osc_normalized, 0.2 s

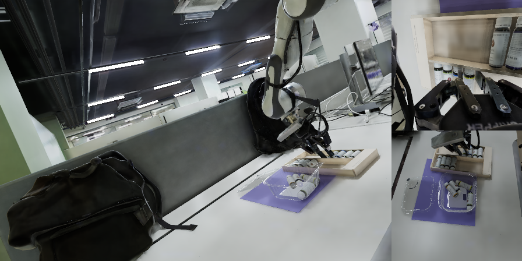R 514 -235 33, -43 2 -90, 90 -7 -43, 28. Camera 70 572 362, 85 -52 -5, -50 -79 -37

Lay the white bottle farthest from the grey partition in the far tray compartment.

[0.057, 0.045, 0.176, -0.020, 0.011, -0.004, 0.32]
